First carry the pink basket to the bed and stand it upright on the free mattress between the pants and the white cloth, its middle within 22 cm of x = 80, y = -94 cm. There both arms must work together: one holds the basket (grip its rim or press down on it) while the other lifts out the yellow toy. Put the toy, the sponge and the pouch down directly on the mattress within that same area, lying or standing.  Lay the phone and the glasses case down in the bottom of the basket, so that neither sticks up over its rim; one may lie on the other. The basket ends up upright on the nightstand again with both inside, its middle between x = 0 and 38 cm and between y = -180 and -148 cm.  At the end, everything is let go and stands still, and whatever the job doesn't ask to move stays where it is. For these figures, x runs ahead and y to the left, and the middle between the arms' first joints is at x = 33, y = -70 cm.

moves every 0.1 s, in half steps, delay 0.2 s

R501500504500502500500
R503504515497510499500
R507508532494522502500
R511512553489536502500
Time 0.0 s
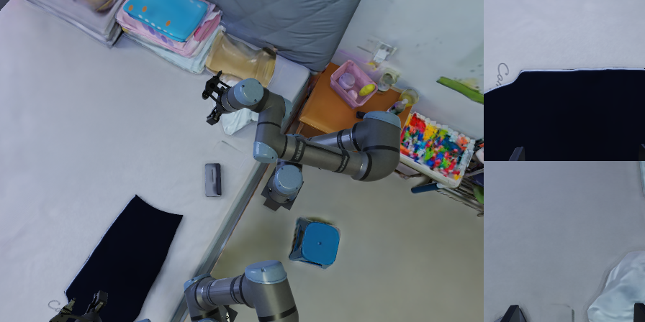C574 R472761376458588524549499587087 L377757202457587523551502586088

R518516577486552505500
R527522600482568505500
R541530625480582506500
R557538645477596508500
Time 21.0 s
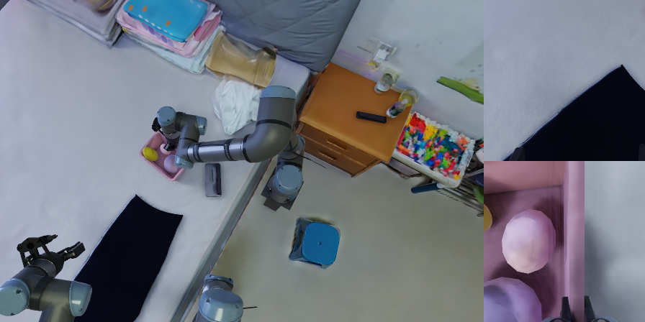C574 R421845366494599492563510577012 L351762252485593535595504530088

L515610753489568498500
L517586693492552498500
L544620743492564498500
L539594686494548499500
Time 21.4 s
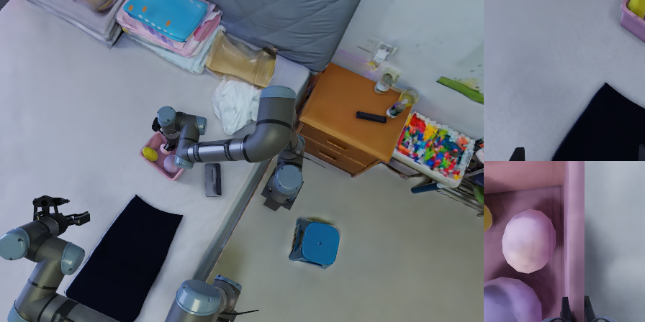C574 R421845366494599492563510577012 L349772280496594534600504502088

L569626731492560498500
L558600675494546499500
L589630710493556500500
L572600659494542499500
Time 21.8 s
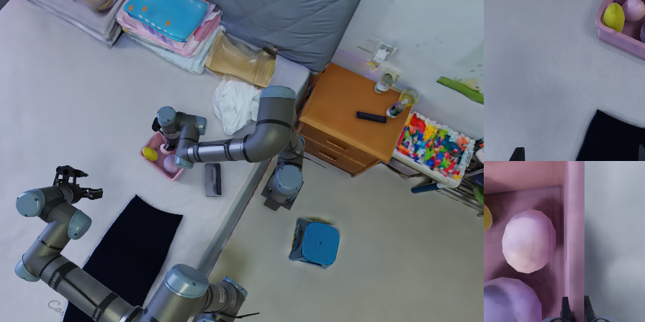C574 R421845366494599492563510577012 L354785306504595531598503478088

L601626685493550500500
L622640695493554500500
L603616655496542501500
L612620651496542501500
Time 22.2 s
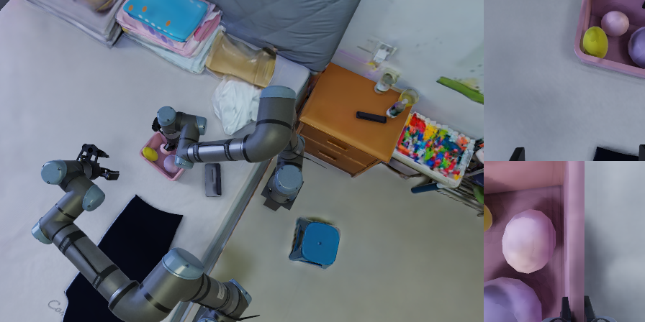C574 R421845366494599492563510577012 L364799328510596526591501459088

L606608629496538501500
L588588602497530499500
L564562570497522499500
L539538544498514501500
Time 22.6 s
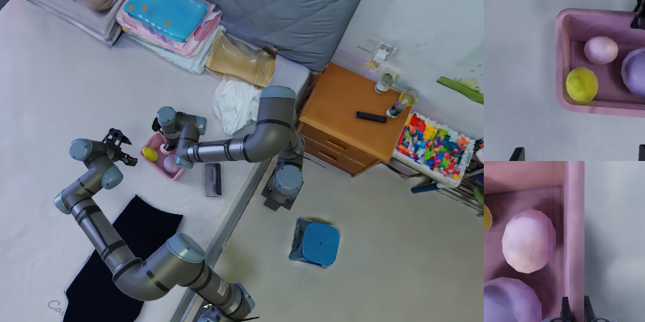C574 R421845366494599492563510577012 L375812345514596523583501445088

L520520523500508500500
L511510512
L504504507
L502502503
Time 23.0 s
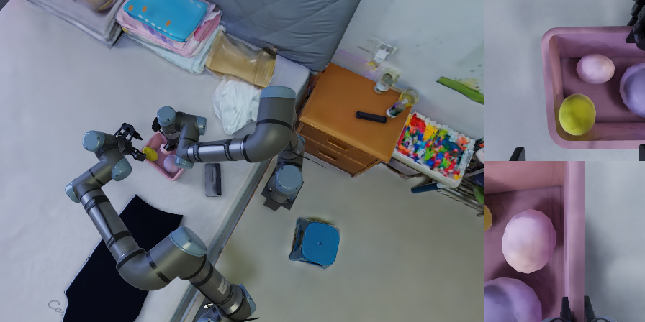C574 R421845366494599492563510577012 L383819353516597520578500437088

hold
hold
hold
hold
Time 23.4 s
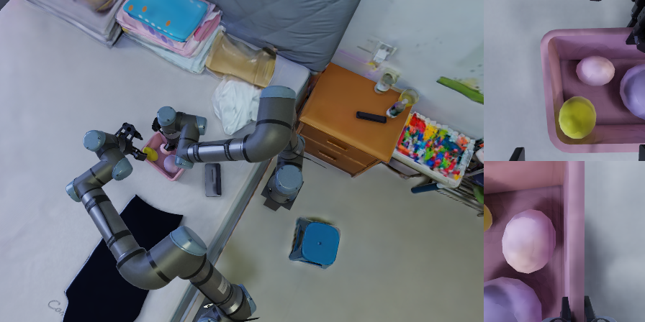C574 R421845366494599492563510577012 L383820354517597520577500437088

L502512503500498500462
L504522507500498500462
L507534507498500501462
L508544509
L510548510497500499471
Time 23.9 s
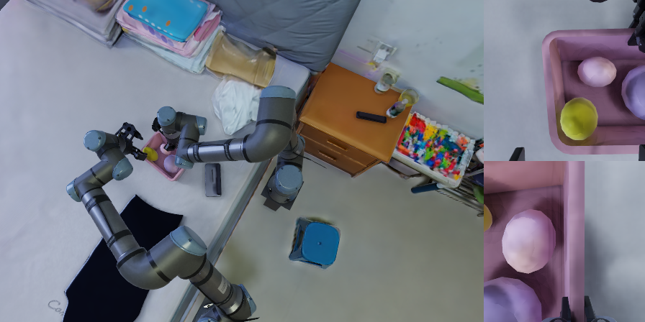C574 R421845366494599492563510577012 L383820355516596521578500437083

L508542509499500498486
L508542509
L509544506
L510546508
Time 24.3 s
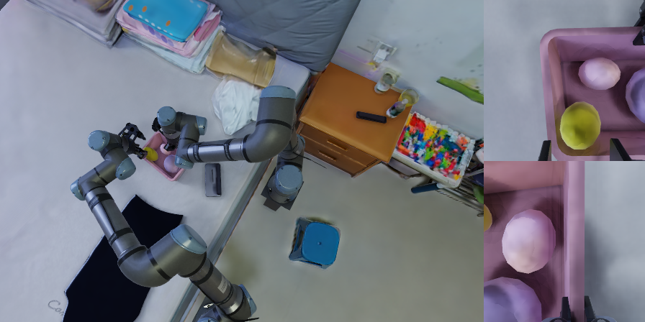C574 R421845366494599492563510577012 L384825356516597520577500437049

L510548508
L510550508
L507542507
L505534504
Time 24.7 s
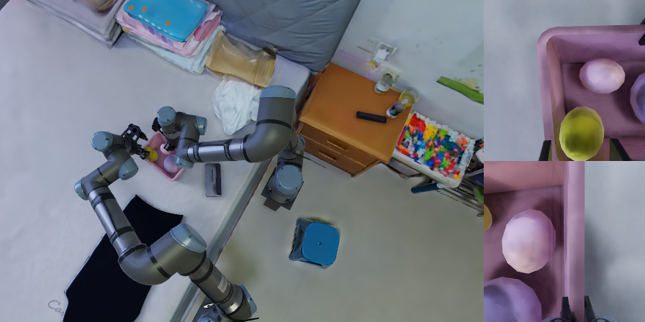C574 R421845366494599492563510577012 L385830357517596520577500437049

L504526502
L503518501498500501460
L503512501498500501460
L502508499498500501460
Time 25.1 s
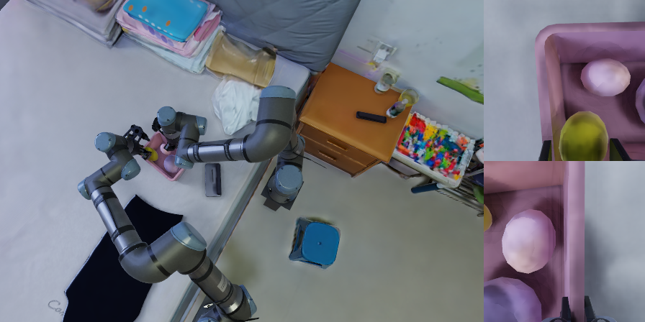C574 R421845366494599492563510577012 L386834358517596520577500437049

L502506499
L501504497500500500461
L501502497500500500471
L501502497500500500471
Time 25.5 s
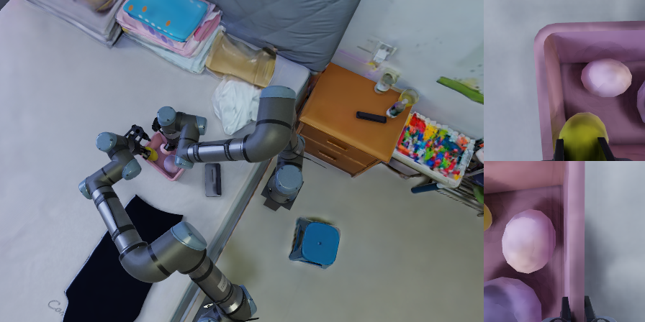C574 R421845366494599492563510577012 L386835358516597520577500437029

L501502497500500500471
L501502497
hold
hold
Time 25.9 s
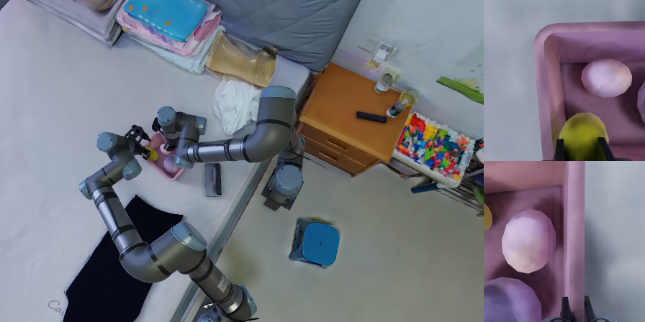C574 R421845366494599492563510577012 L386835358516597520577500437029

hold
L503478498
L507452496
L511406495
L515364497
L524336489500494500490
L530322480500488500490
L525360480500488500490
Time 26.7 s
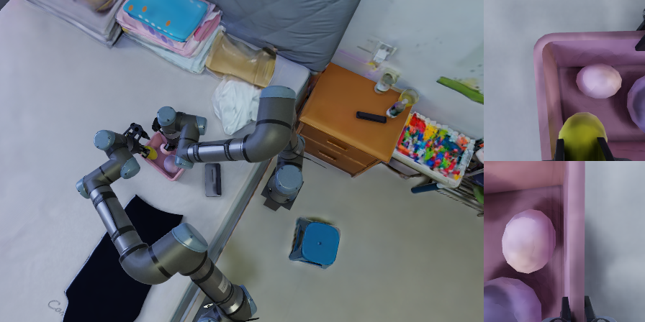C574 R421845366494599492563510577012 L387827358517597520577500437029

L536364461500476500490
L547368444500466500490
L540398451500470500490
L532428462500476500490
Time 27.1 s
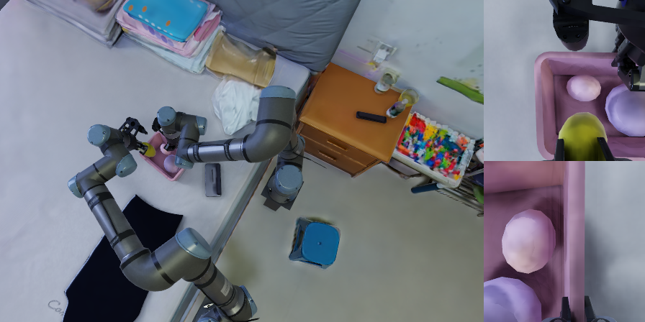C574 R421845366494599492563510577012 L390811356516597520580499440028

L518458476500486500490
L510476486500492500490
L504486492
L502490496
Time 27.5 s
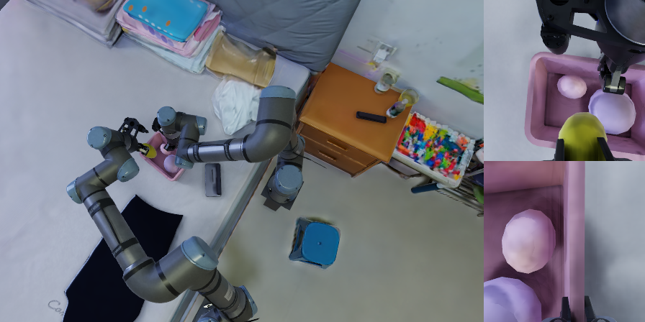C574 R421845366494599492563510577012 L395800350513597522587499450028

L502494499
hold
hold
hold
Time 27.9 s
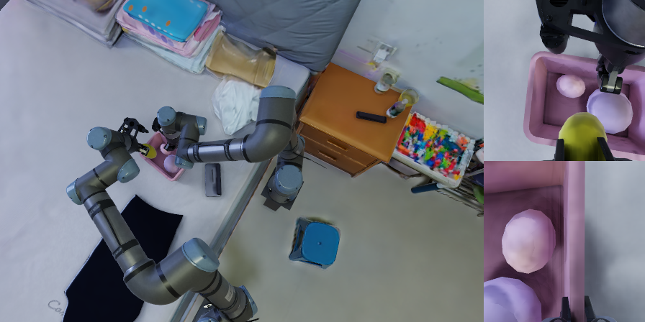C574 R421845366494599492563510577012 L395798349513597522588500452028

L502502496
L512506485500496500490
L526510468500490500490
L543518446501484502490
L562526424501476502490
L578536404500472500490
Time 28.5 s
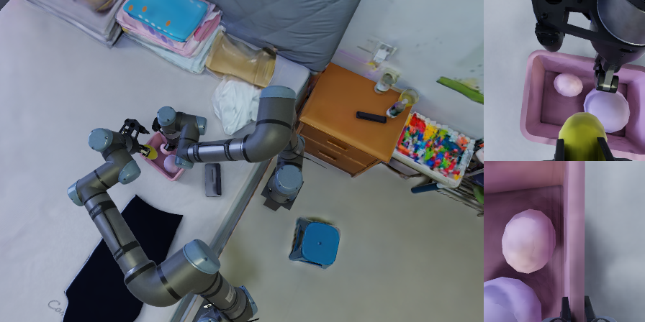C574 R421845366494599492563510577012 L397799348513597522588499453028

L591548385500468500490
L601556371500464500490
L607564362500464500490
L606566361500466500490
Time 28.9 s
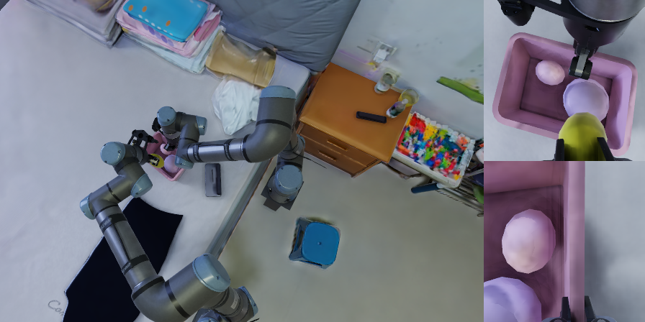C574 R421845366494599492563510577012 L405802337510597524593500463028

L599566368500468500490
L584558385500474500490
L563546411500480500490
L540532441501486502490
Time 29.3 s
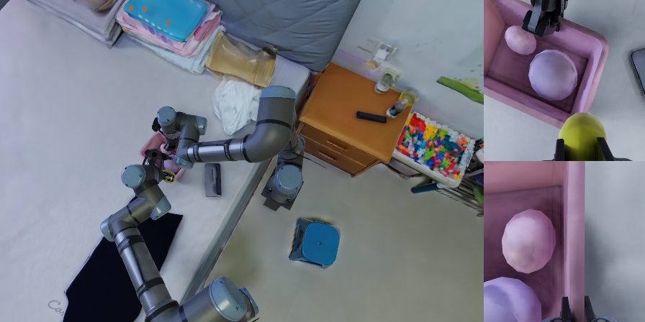C574 R421845366494599492563510577012 L417809323507597525597500475028

L523520465501492502490
L512510482
L506506491
L503502498
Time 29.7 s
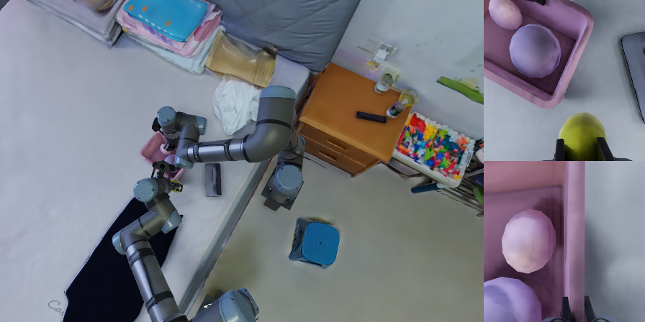C574 R421845366494599492563510577012 L424814312504597525599500483028

hold
hold
hold
hold
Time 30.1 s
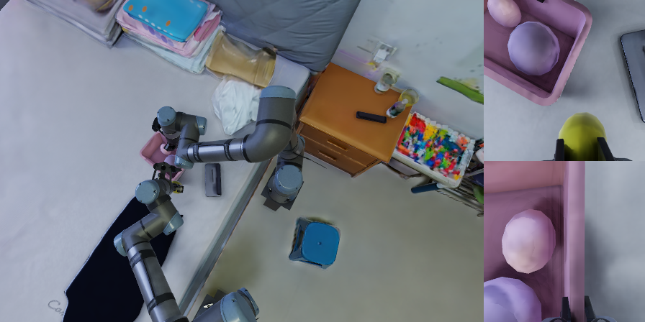C574 R421845366494599492563510577012 L425814311504597525599500484028

L498512501
L500524500
L500536500
L499546498
L499550498
L499552498
L500550500
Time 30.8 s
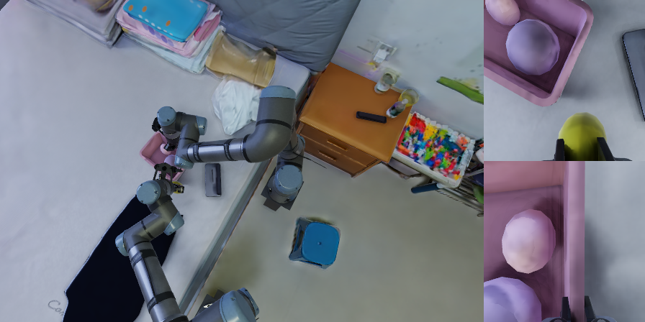C574 R421845366494599492563510577012 L425817312504597526599501484028

L500550500
L500550500
L500552500
L500552500
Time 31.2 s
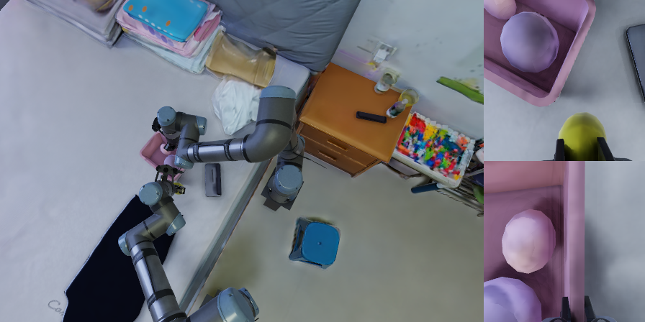C574 R421845366494599492563510577012 L425824312504597526599501484028

L499552498
L499552498
L499550498
L500542500
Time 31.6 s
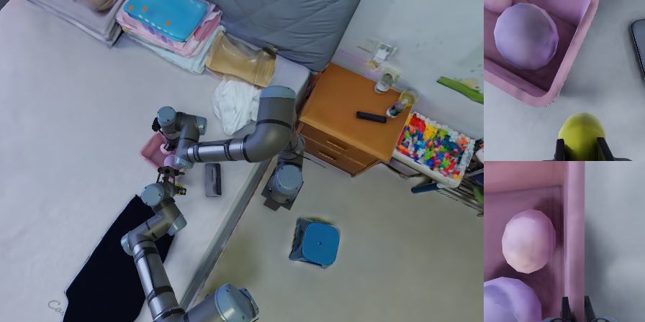C574 R421845366494599492563510577012 L425829312504597526599501484028

L500532500
R500500500500500500525 L500522500499500498530
R500500500500500500525 L500514500499500498530
R500500500500500500525 L500508500499500498530
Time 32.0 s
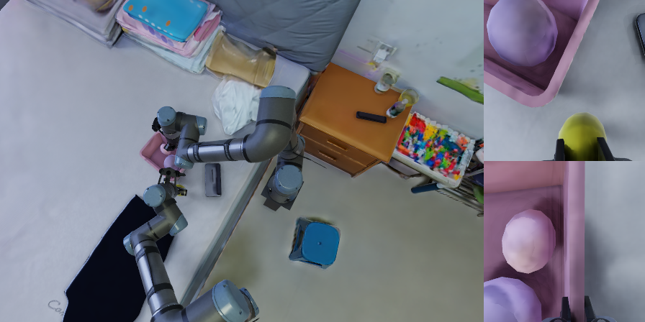C574 R421845366494599492563510577012 L425834312504597526599501484028

R500500500500500500525 L500506500499500498530
R500500500500500500523 L499504498500500500527
R500500500500500500506 L497502499500500500513
hold
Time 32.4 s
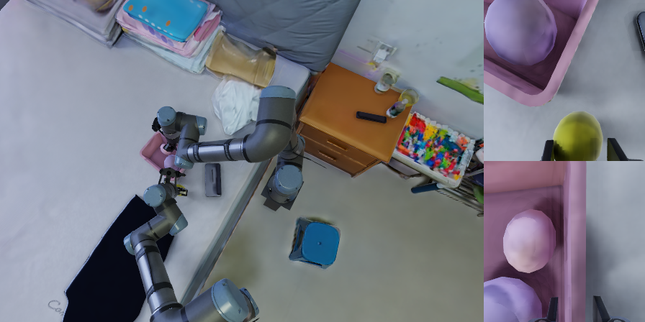C574 R421845366494599492563510577034 L425836312504597525599500484052

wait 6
R502470503 L500470493
R504440507 L499442484
R506412508500500500521 L497414478500500500529
R508394509500500500521 L495392475500500500529
R507414507500500500521 L495412479500500500529
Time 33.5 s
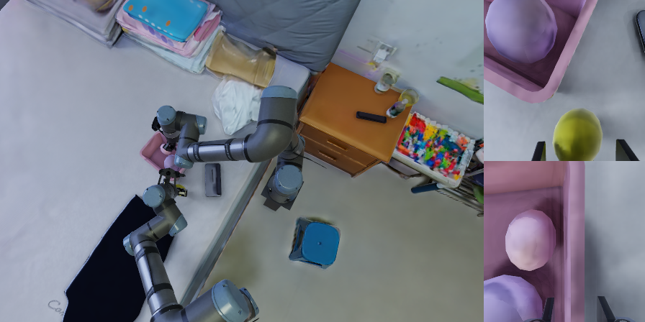C574 R421842366494599492563510577037 L424834311504597525599500484058

R505440504500500500521 L497436485502500499529
R502464503500500500514 L499462491502500499520
R501482502 L499478496502500499505
R501492502 L500488500
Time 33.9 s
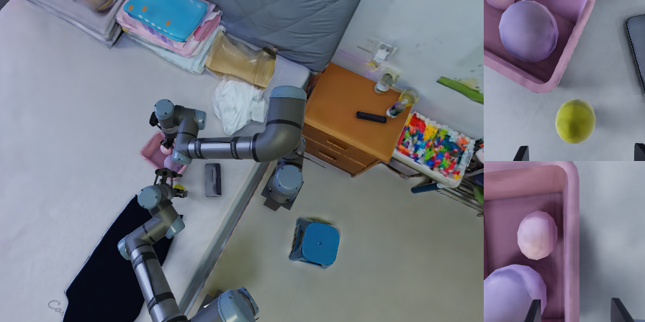C574 R421833367494599492563510577058 L424824308504597525599500484082

R500496500 L498492501
L498494501
hold
hold
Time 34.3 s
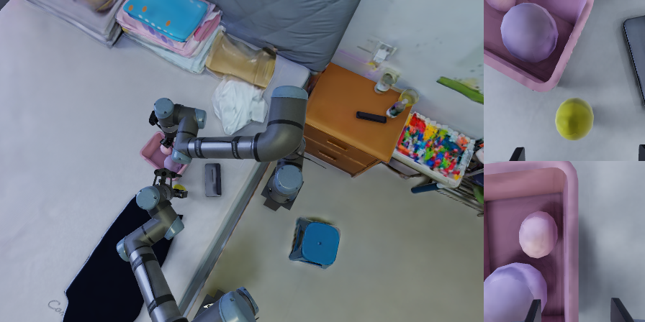C574 R422830367494599492563510577058 L424822307505597525599499484087

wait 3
R503480501
R506458501
R533432506
R561412512
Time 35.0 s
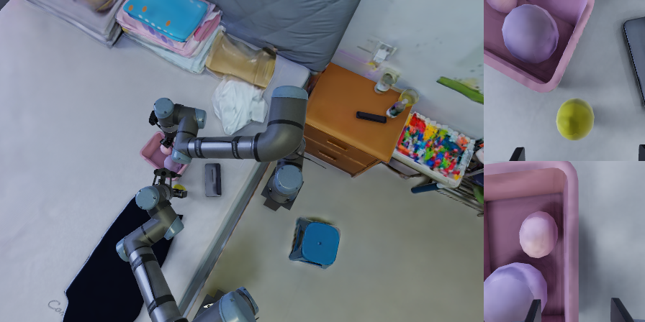C574 R422830367494599492563510577058 L424821308505597526599499484087

R590402519
R609400523
R622400524
R629402524
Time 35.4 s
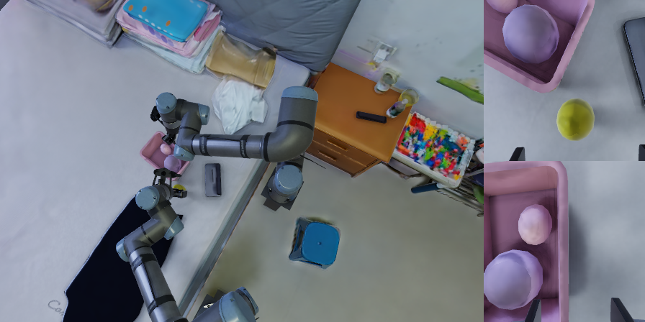C574 R427820368494599492563510577058 L424821308505596526599500484087

R632402524
R634404523
R634404523
R635404525
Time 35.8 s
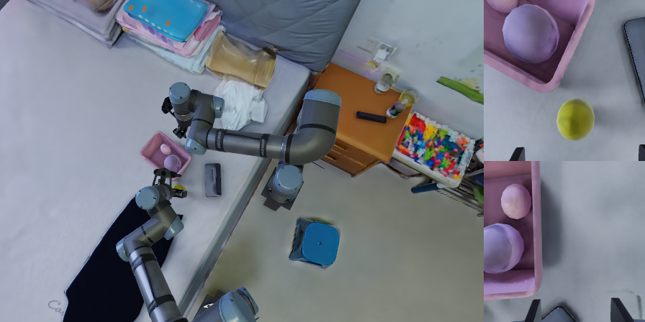C574 R442808371493599492563510577058 L424821308505597526599500484087

R602428518
R569450513
R539472507
R519486504
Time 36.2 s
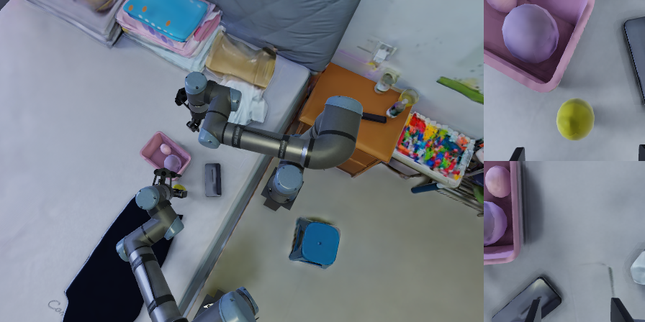C574 R457797374494599492563510577058 L424821308505597526599499484087

R510494500
R504496499
hold
hold
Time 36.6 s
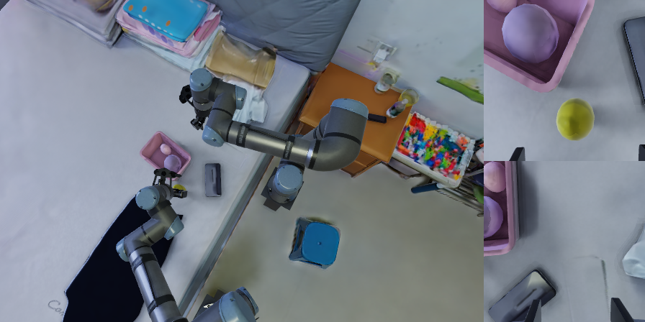C574 R461794375494599492563510577058 L424821308505597526599499484087

hold
R502502506500502500500
R506506523500510500500
R516510549500520500500
R529516582500534500500
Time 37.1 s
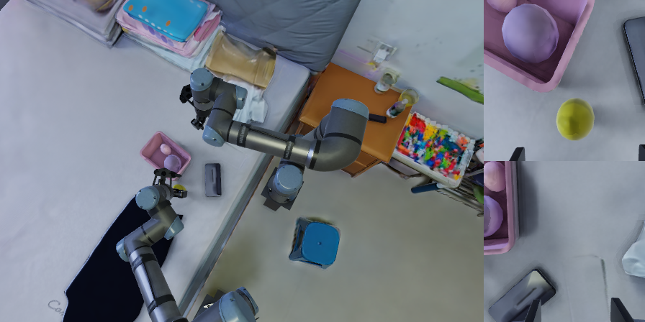C574 R461794375494599492563510577058 L424821308505597526599499484087

R547522616501550497500
R569528649501564497500
R596534677499578496500
R627540702499590496500
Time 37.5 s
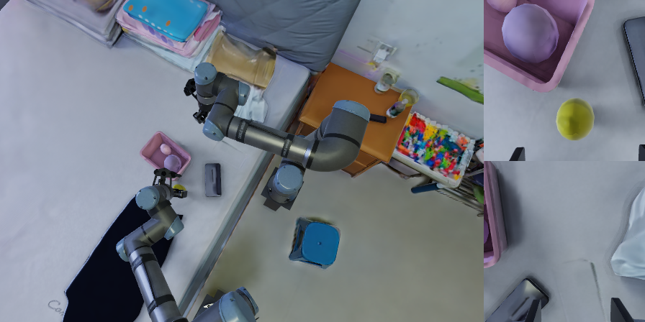C574 R465795384493599493572510568058 L424821308505597526599499484087

R661546720499602496500
R634538673499580496500
R664542679499588496500
R700548681499596496500
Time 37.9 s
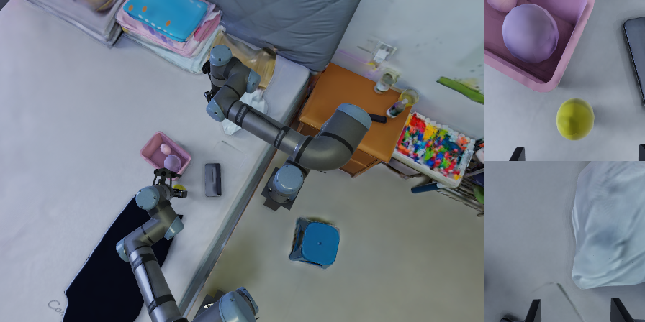C574 R478800406492600495592509539058 L424821308505597526599499484087

R666540641499578496500
R710546650499590496500
R754554647499600496500
R711544616499582496500
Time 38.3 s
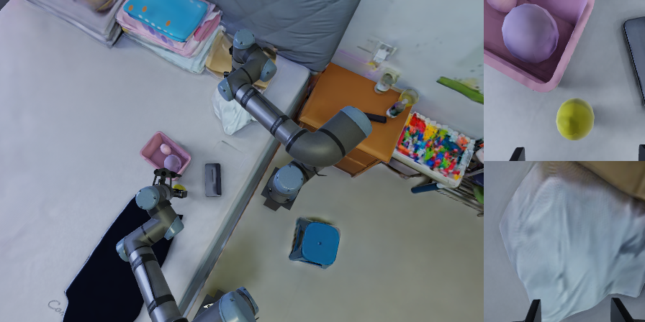C574 R499805427493600498600507503058 L424821308505597526599499484087

R758552613499594496500
R694540576498570497500
R745550573498584497500
R797560560498598497500
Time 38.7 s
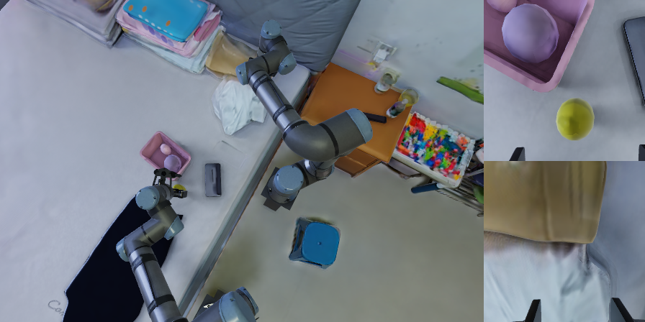C574 R526810443494600500594506466058 L424821308505597526599499484087

R748550545498582497500
R791558527498594497500
R716544513498568497500
R761552493498580497500
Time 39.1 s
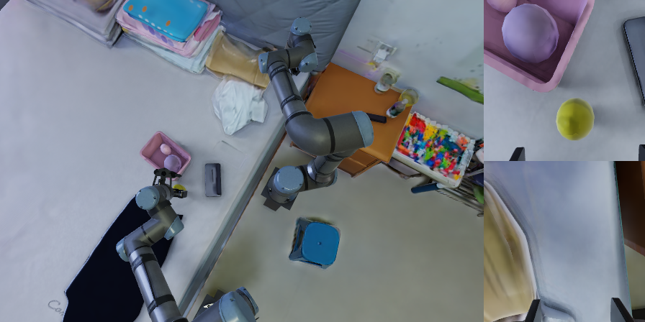C574 R557816451495600501576504435058 L424821308505597526599499484087

R697540488499560498500
R746550467498576497500
R779558441498586497500
R732550447498572497500
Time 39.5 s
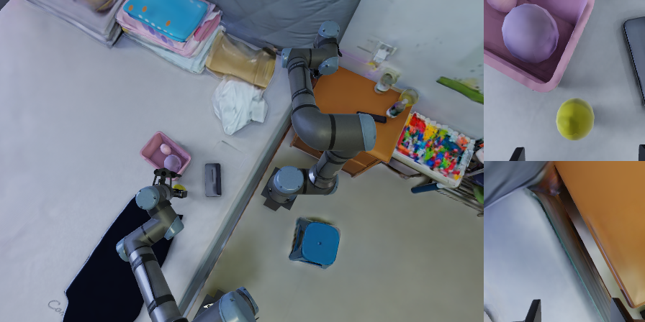C574 R585821451497600501552503415058 L424821308505597526599499484087

R754556422498580497500
R760558399498582497500
R705546414499566498500
R709550395497568499500
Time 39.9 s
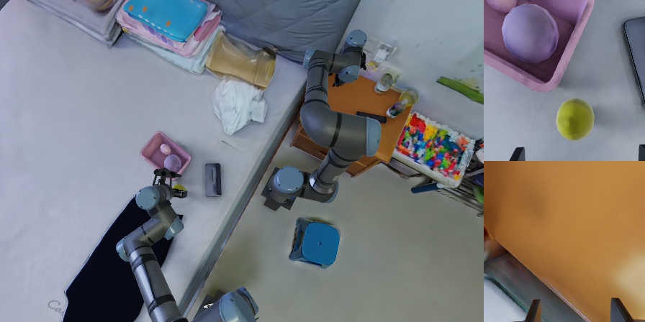C574 R615828444498600501522501403058 L424821308505597526599499484087

R701550383497568499500
R697550374497568499500
R680548373497564499500
R650542386499554498500
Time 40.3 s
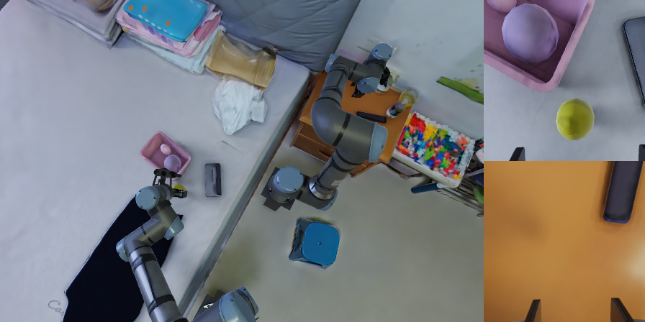C574 R642833432499600501493501400058 L424821308505597526599499484087

R610532413499540498500
R570522443499524498500
R540514466499514498500
R520508484500506500500
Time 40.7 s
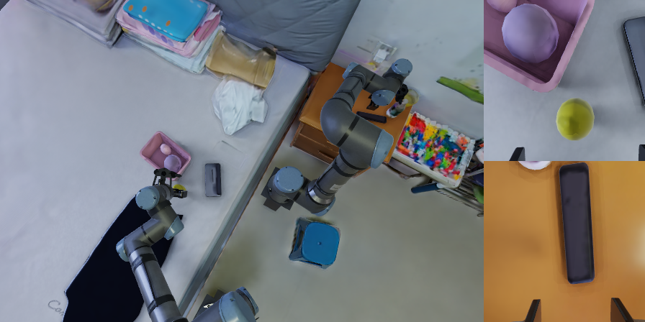C574 R660838419500600500470500405058 L424821308505597526599499484087

R509506492
R505504497
R502504499
hold
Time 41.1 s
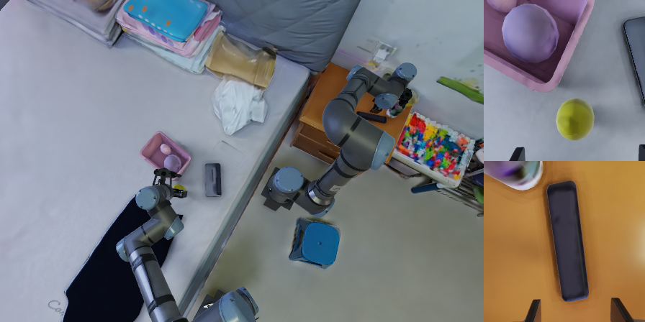C574 R664839416500600500466500406058 L424821308505597526599499484087

L499500506
L491500518494500499500
L483500538491500497500
L471504561484500494500
L462508583480502492500
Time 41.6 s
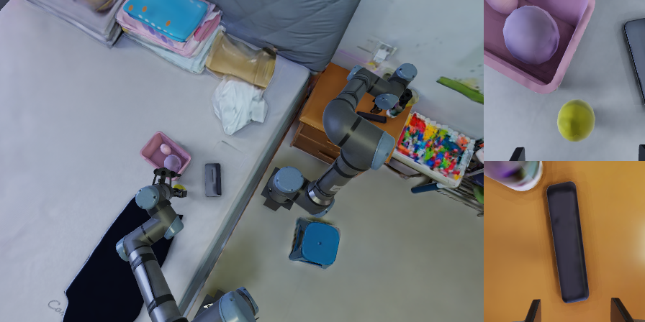C574 R664839415500600500466500406058 L423821308505597525599499484087

L454514603475502488500
L451522617469502487500
L451532625467502486500
L455542627464502486500
